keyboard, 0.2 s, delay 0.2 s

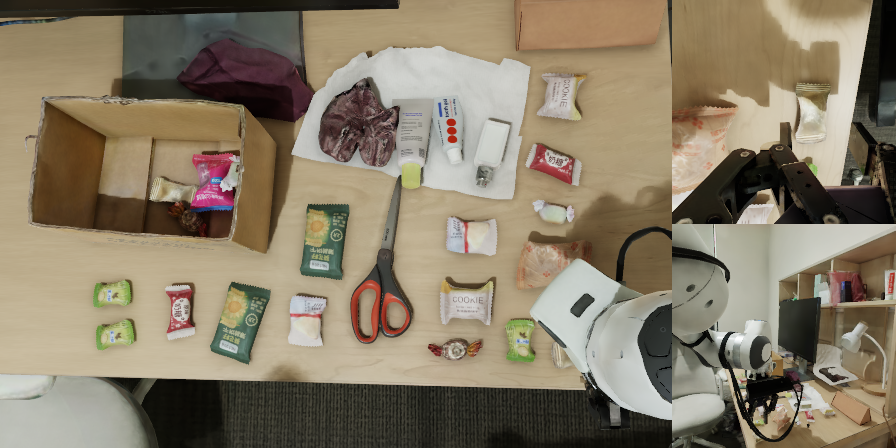R 155 810 -6, 0 100 0, 4 0 -100, 48. Camera 868, -15 97 17, 99 15 0

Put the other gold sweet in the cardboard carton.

> d1 f9
